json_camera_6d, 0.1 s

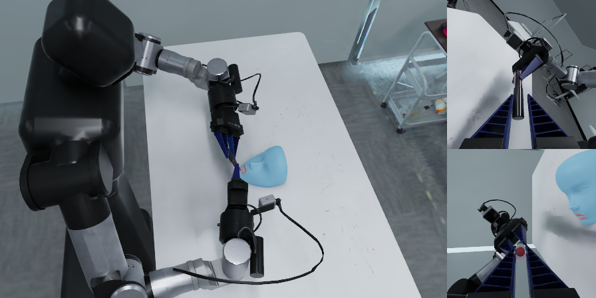R 42 56 1089, 11 -78 62, 3 63 78, 17. L 21 20 1112, 17 89 -42, -67 -21 -71, 26. Camera 1144, 0 -56 -83
{"right": {"position": [0.042, 0.056, 1.089], "rotation": [0.993, 0.070, -0.093, 0.029, 0.627, 0.779], "gripper": 0.017}, "left": {"position": [0.021, 0.020, 1.112], "rotation": [0.725, -0.400, -0.560, -0.668, -0.210, -0.714], "gripper": 0.026}}

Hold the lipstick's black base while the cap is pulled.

{"right": {"position": [0.042, 0.056, 1.089], "rotation": [0.993, 0.070, -0.094, 0.030, 0.626, 0.779], "gripper": 0.000}, "left": {"position": [0.022, 0.020, 1.113], "rotation": [0.726, -0.398, -0.560, -0.666, -0.208, -0.716], "gripper": 0.027}}
